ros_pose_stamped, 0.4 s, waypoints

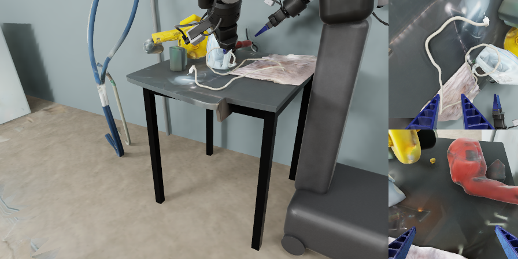R 334 -212 126, 79 13 -60, 15 -99 -2, 103. L 249 324 162, 36 -57 -74, 67 -39 63, 30. Camera -182 1142 357, 49 -73 -47, -84 -55 -3
right_pose: {position: {x: 0.3343, y: -0.2121, z: 0.1256}, orientation: {x: -0.892, y: -0.060, z: -0.447, w: 0.043}}
right_gripper: {position: 0.1034}
left_pose: {position: {x: 0.2486, y: 0.3240, z: 0.1619}, orientation: {x: 0.834, y: 0.417, z: 0.036, w: 0.360}}
left_gripper: {position: 0.0297}

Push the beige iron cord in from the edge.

left_pose: {position: {x: 0.2458, y: 0.3282, z: 0.1869}, orientation: {x: 0.822, y: 0.432, z: 0.023, w: 0.370}}
left_gripper: {position: 0.0299}
